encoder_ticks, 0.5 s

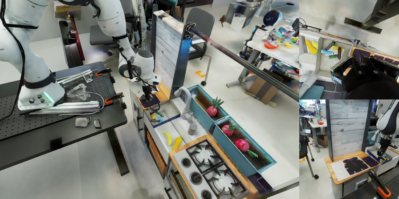R joints -13 44 -1 -125 4 168 -36, 498 -123 65, -2 1 -100, -33 94 2, 17. Camera 272 -754 811, 25 63 -74, 93 -38 0
1902,2548,2041,629,2090,3964,1642,17

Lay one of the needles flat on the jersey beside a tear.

2034,2625,2021,669,2215,4011,1895,17
